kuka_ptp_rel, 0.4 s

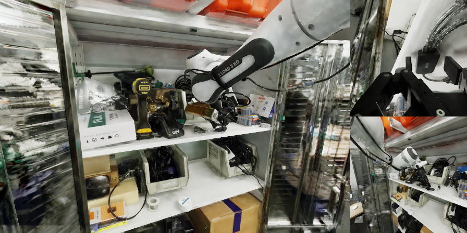R joints 22 28 -23 -87 -24 117 91, 716 -68 336, 12 -50 -86, 98 21 2, 50. Camera 158 451 541, 86 -46 -21, -47 -88 1

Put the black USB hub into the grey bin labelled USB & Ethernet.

PTP_REL {A1 -0.30, A2 -0.09, A3 0.40, A4 -0.02, A5 -0.24, A6 -0.08, A7 0.13}
GRIP(49.8)
